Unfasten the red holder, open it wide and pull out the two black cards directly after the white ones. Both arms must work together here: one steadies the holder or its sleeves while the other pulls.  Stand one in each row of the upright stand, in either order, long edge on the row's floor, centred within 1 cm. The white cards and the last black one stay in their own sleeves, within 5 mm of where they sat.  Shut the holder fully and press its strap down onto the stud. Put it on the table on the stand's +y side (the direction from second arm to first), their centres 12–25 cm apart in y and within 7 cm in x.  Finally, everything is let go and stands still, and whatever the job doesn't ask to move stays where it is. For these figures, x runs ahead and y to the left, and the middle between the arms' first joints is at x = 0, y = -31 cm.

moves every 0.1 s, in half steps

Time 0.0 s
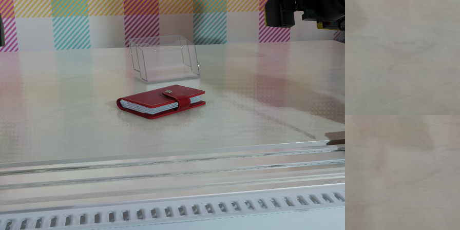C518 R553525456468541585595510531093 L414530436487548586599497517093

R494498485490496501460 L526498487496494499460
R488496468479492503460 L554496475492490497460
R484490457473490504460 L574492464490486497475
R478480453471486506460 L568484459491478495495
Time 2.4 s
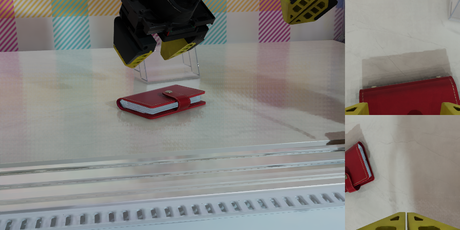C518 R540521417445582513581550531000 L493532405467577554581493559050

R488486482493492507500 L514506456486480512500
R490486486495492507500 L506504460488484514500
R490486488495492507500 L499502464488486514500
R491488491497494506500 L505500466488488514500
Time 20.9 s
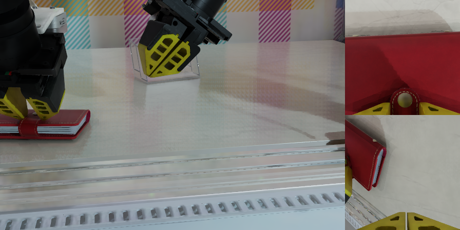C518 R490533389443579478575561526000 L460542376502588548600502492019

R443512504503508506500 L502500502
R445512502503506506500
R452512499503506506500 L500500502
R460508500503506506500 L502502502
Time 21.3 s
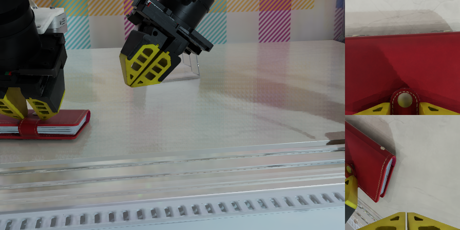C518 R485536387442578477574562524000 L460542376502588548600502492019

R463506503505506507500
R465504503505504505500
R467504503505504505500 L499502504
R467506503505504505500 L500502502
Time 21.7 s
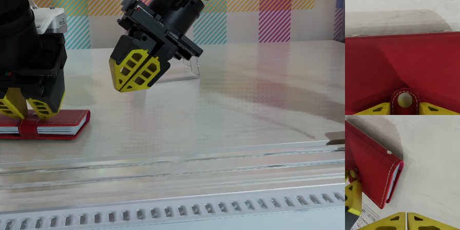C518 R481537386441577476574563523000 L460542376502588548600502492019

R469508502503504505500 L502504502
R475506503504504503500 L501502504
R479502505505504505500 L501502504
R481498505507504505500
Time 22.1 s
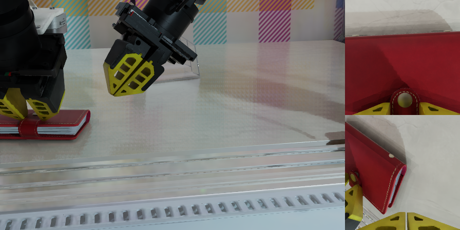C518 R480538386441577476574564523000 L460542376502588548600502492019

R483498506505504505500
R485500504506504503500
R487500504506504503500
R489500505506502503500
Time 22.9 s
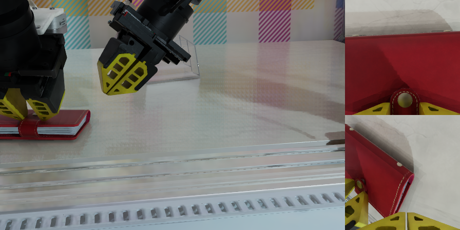C518 R478538387439577479573564523000 L460542376502588548600502492019

hold
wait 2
R486504496500494500500
R473510492500490500500
R461512490500484500500
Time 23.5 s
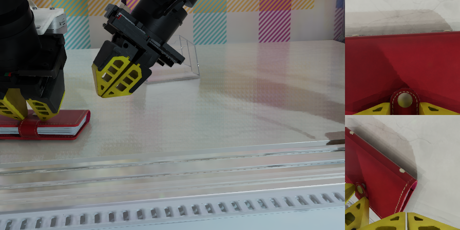C518 R475539387440577478573564524000 L460542376502587548600502492019

R460510486500480500500
R473504488500484500500
R482504483498482500500
R489508478496482497500
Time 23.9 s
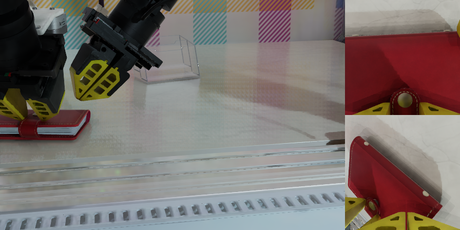C518 R469540387440576477571564529000 L460542376502587548600502492019

R487510478496482497500
R493510479496484497500
R501512480494486497500
R504516482494490497500
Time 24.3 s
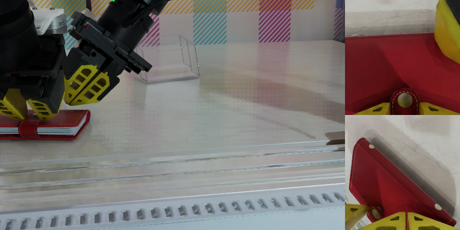C518 R466541387441577474570564531000 L460542376502587548600502492019

R508514483494490497500
R506516485496492497500
R504516484496492499500
R504516486496492499500
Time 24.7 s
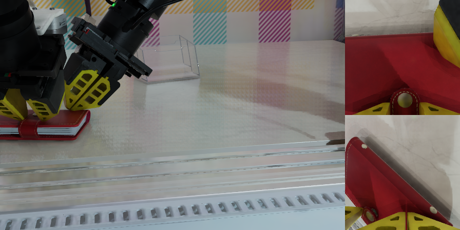C518 R466542386442577474570564531000 L460542376502587548600502492019

R504514486496492499500
R506514487496492497500
R506514487498492498500
R506514487498492498500
R508514487498492498500
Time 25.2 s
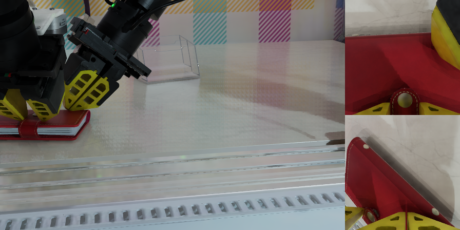C518 R466542386441576473569564532000 L460542376502587548600502492019

R508514487496494497500
R508514487496494497500
R508514489497496495500
R510514489497496495500
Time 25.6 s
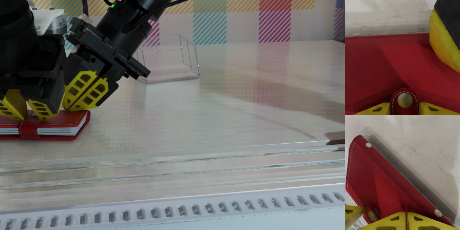C518 R466542386441576472568565533000 L460542376502587548600502492019

R510514489497498495500
R510514489497498494500
R510514489497498494500
R510514489497498494500
R511514491497498494500 L502498502514498500504
R511514491497500494500 L500496500524498499500
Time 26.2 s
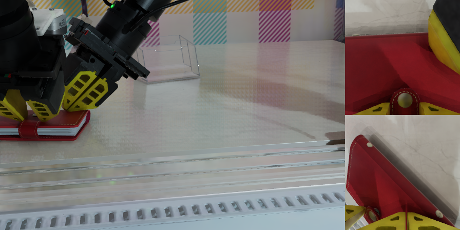C518 R465542386441576472568565534000 L460542376502587550600502492019

R511514491497500494500 L498492502536496499500
R511514491497500494500 L498490502541496498500
R511514491497500494500 L498490500543498498500
R511514491497500494500 L498488500543498498500
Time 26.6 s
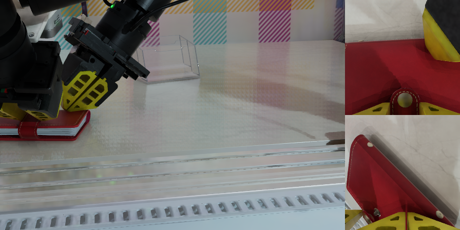C518 R465542386441576472568566534000 L460542375503575567600504492019

R511514491497500494500 L500488502531496496500
R511514491497500494500 L501488504517496494500
R511512491497500494500 L501492504509496495500
R511512491497500494500 L499494504505498497500
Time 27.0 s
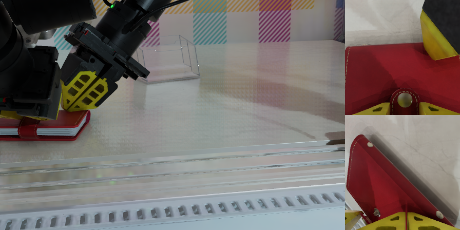C518 R465542386441576472568566534000 L460541375503569572600505492019

R511512491497500494500 L499494504504498499500
R511512491497500494500 L499494504
R511514491497500494500 L499494504504498499500
R511514491497500494500 L499494504
R511512491497500494500 L499494504
R511512491497500494500 L499494504
R511512491497500494500 L499494504
R511514491497500494500 L499494504
R511514491497500494500 L499494504
R511514491497500494500 L500492498510496497509
R511512491497500494500 L501488492517492496500
R511512491497500494500 L502484488521490493500
R511514493497500494500 L502482484521488493500
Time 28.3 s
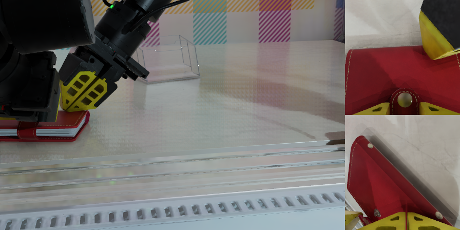C518 R465542385441575471567566534000 L460541374502562578600505493020

R511514495499500494500 L503484482517490492500
R512514498499502494500 L504482482517490492500
R512514500499502492500 L505484480515492494500
R514514500501502492500 L505486478513494494500
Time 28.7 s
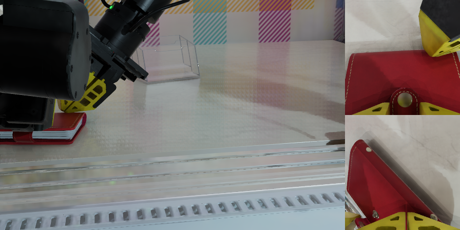C518 R465542384441574469566567533000 L459540371502554584600505495020

R514512502501504492500 L505490478513494494500
R512510504501504494500 L505494477511494493500
R512510504501504494500 L504494482505494495524
R511510506503504494500 L504494486499494496524
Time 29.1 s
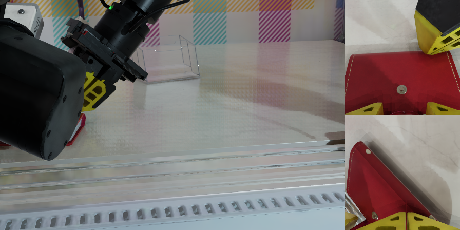C518 R465542384441574469566567534000 L460540369503547588600502495036

R511510506503504494500 L501494492494492497513
R511510506503504494500 L497496494495494503500
R511510506501504494500 L497496494495496505500
R511510506501504494500 L497496494495496507500
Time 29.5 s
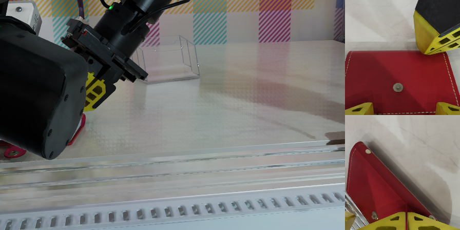C518 R465542384441574469566567534000 L461540368503547588600499497043

R511510506501504494500 L488490498485498508495
R511510506501504494500 L479484503475498509495
R511510506501504494500 L473478508467500507495
R511510506501504494500 L464480511466504513495
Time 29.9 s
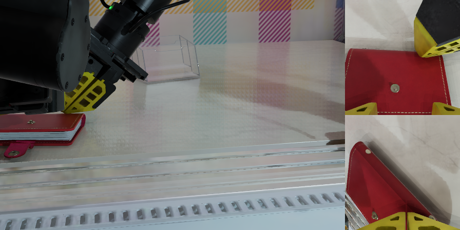C518 R465542384441574469566567534000 L461536368504558581600492501037

R511510506501504494500 L458490508465508519495
R511510506501504494500 L457496506462512523495
R511510506501504494500 L465504501474544557500
R511510506501504494500 L478508495484576585500
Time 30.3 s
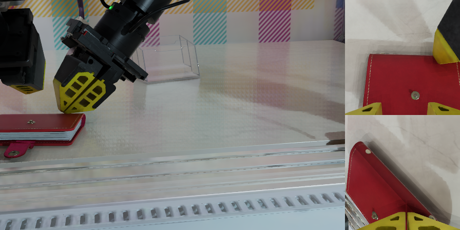C518 R465542384441574469566567534000 L456533370502570571600502496031

R512510504501504494500 L489512492493602606500
R511510506501504494500 L497508495496612613500
R511510506501504494500 L498506498500618615500
R511510506501504494500 L502504500500620615500
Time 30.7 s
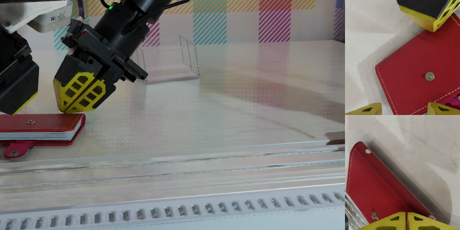C518 R465542384441574469566567534000 L454534369500572569571549450031

R511510506501504494500 L504502501500620615500
R511510506501504494500 L504502501500622615500
R511510506501504494500 L502510500500590583500
R511510506501504494500 L502514500499558550500
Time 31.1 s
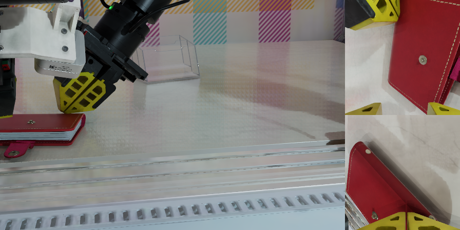C518 R465542384441574469566567534000 L453534369499572569509569428031

R511510506501504494500 L500520500499530524500
R512510504501504494500 L500524500498516512500
R511510506501504494500 L502526500500510502500
R511510506501504494500 L506526501500506498500
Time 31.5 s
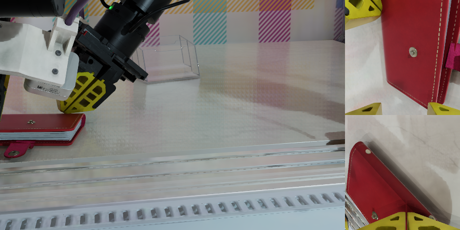C518 R465542384441574469566567534000 L451537369497572569496569428031

R511510506501504494500 L508522501499504494500
R511510506501504494500 L512514502499504494500
R511510506501504494500 L514510500499504492500
R511510506501504494500 L514508500499504492500
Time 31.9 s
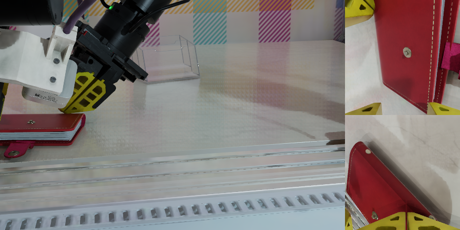C518 R465542384441574469566567534000 L451538369497572569495569428031

R511510506501504494500 L512508500499504492500
R511510506501504494500 L512508502499502494500
R511510506501504494500 L512506500499502494500
R511510506501504494500 L512502500499502494500
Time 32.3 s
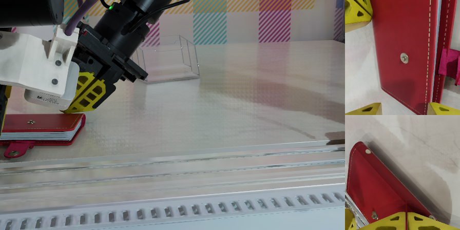C518 R465542384441574469566567534000 L452539369500572569495569428031

R511510506501504494500 L506502501
R511510506501504494500
R511510506501504494500
R511510506501504494500
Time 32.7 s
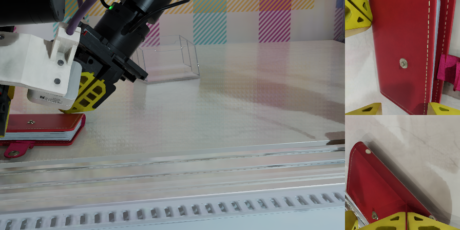C518 R465542384441574469566567534000 L453539369501572569496569428031

R511510506501504494500
R511510506501504494500
R515494496501504494504 L493502491
R520480487501504494500 L488504482
R545468496501506494500 L487512490
R572456506499508494500 L485518504
R571450510497508495500 L484518510501494504500
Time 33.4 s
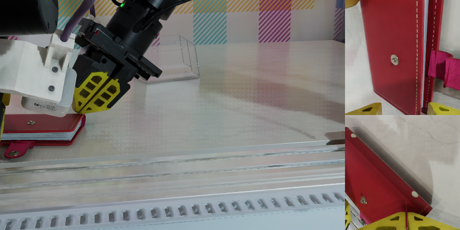C518 R470542383443577471569564534000 L452540368502573569496569428031

R570440522498508502500 L496512512
R560426533501508510500 L505508509
R553408540505506519500 L505506509
R551402541507504523500 L503506508
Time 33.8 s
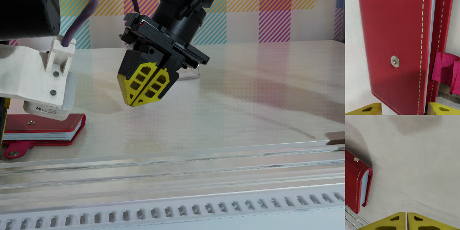C518 R486540387449582474578557526000 L451542370501572569498569428031

R551406537507504525500 L503506508
R556412534505502523500 L501506508
R530424518503498523500 L503492506
R503432508503494523500 L503480505
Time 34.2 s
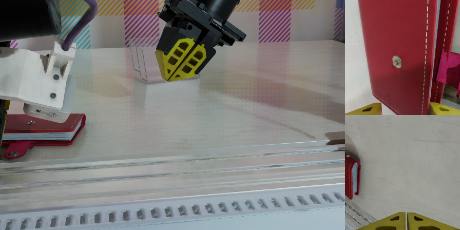C518 R497535392448582478579556523000 L451542371500572569497569428031

R484442498501490524500 L510458516500502500513
R480444497501492524500 L518440527500502500513
R476442499503492525500 L524430542500502502525
R475444503505494525500 L530430547501506504518
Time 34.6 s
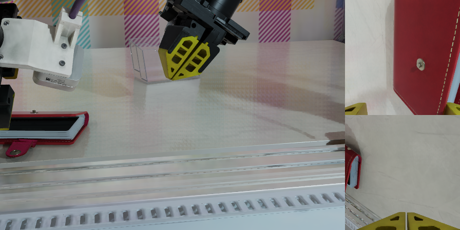C518 R497534391447582476578558524000 L452535376500572569501569428056

R475448503505496523500 L531438553501508506509
R479458505503496519500 L535442555499510504500
R483474508502498512500 L537456564500510502500
R486486510503500508500 L544468573500510498500
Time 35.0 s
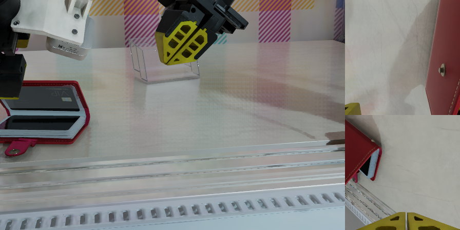C518 R496529390443578475574563525000 L453530384495574568498568426061

R488488510503500506500 L544484575503512496500
R488490510503500505500 L547490579505512495500
R491492509 L548498575507512491500
R495496505 L546502573508512489500
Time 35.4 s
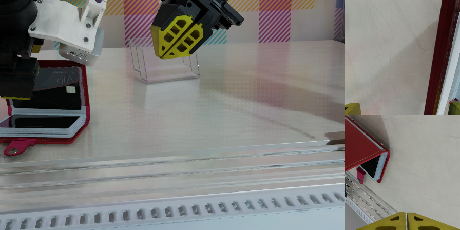C518 R495528392441577475572564526000 L453533392493575565495565424061

L539484526508510487494
R502504500 L529468480508508487494
R502504500 L521462454508508489491
R502504500 L499480433499502492494
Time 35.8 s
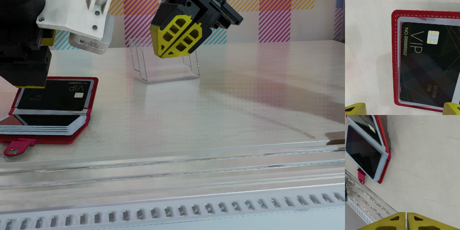C518 R494528392440576476572564526000 L458529391503573568494568427052

R502504500 L474504424490494501500
R502504500 L461522418485490506500
R502504500 L458536423485488508494
R502504500 L459540436487488506494
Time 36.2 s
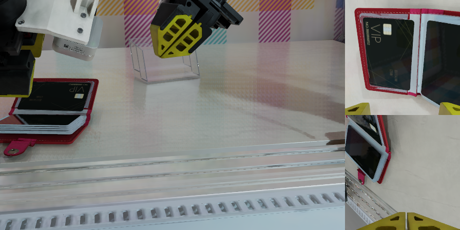C518 R494528392440576476572564526000 L457532379504578563493563423046

R502504500 L463538448489488505488
R502504500 L470524468494488503488
R502504500 L479516477496488501489
R500504498 L483516479496490499495
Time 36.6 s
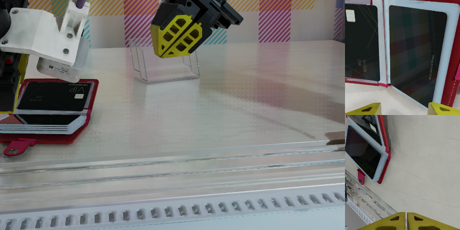C518 R494528392440576476572564526000 L454536374502580560495560420031

R500504498 L483518477496494501500
R502504498 L485518480495494503500
L486514482496494501500
L488514482496496501500
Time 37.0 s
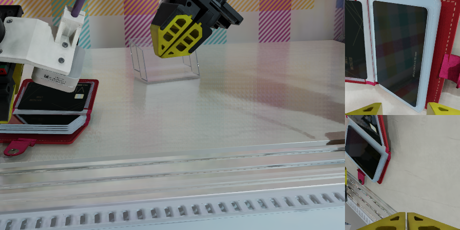C518 R494528392440576476572564526000 L453538372502581559496559419030

R502504498 L487518480495496503500
L487516480495496503500
R502504498 L488512484495496503500
L487510490495496503500
